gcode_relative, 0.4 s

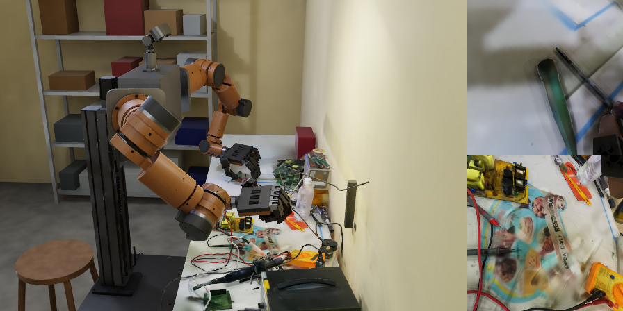R 442 -186 143, 36 45 -82, -76 65 3, 24, tips -98 -78 146, -97 -115 146, -61 -115 141, -37 -90 43, -19 -109 35. L 273 413 20, 19 1 -98, 98 6 19, 54, tips -94 73 150, -106 128 151, -81 145 151, -37 90 42, -18 109 35. Camera 435 -1776 951, -10 93 -34, 99 11 0

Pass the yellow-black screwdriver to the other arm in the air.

T1 G91 G1 X-33.7 Y70.3 Z-29.3 A1.6 B12.0 C14.7 S22.6
T2 G91 G1 X0.0 Y0.0 Z0.0 A0.0 B0.0 C0.0 S53.3
